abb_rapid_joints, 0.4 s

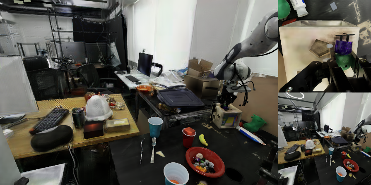R joints -27 56 -19 -88 23 140 -17, 500 -473 157, -1 0 -100, 65 76 -1, 30. Camera 237 577 592, 71 -61 -35, -65 -76 1
MoveAbsJ [-26.8,55.9,-19.4,-88.1,23.4,139.9,-16.6], vmax, fine, tool0;
g_MoveTo 29.8;

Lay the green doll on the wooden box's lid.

MoveAbsJ [-27.0,55.7,-19.2,-88.3,23.5,140.4,-17.6], vmax, fine, tool0;
g_MoveTo 14.7;
